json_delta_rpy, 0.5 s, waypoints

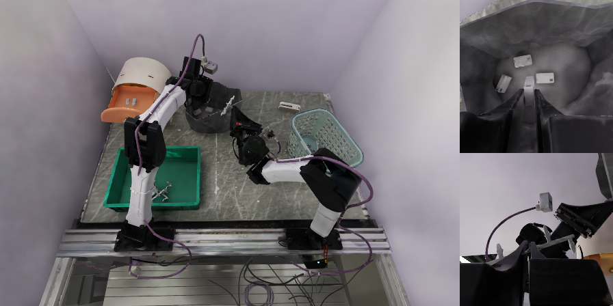R 397 -16 274, 99 0 16, 15 33 -93, 4. L 572 104 158, 66 -36 -66, -49 -87 0, 15. Camera -125 37 852, 51 -4 -86, -1 -100 4

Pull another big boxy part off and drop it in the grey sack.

{"right": {"position": {"x": 0.0, "y": -0.9, "z": 1.9}, "rotation": {"roll": 0.1, "pitch": -0.1, "yaw": -0.2}, "grip": 0.01}, "left": {"position": {"x": -1.3, "y": -1.0, "z": 1.3}, "rotation": {"roll": -0.5, "pitch": 0.0, "yaw": -0.5}, "grip": 0.52}}
